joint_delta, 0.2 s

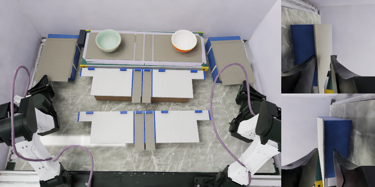R joints -25 122 31 81 4 84, 426 -471 72, 87 -46 -16, -19 -3 -98, 32. L joints 18 120 32 81 -12 -84, 437 456 83, 85 52 -13, 17 -3 99, 31. Camera 6 6 914, 41 1 -91, 2 -100 0

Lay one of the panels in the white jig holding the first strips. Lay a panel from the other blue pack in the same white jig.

R513502520480511504499 L493520514487485485499
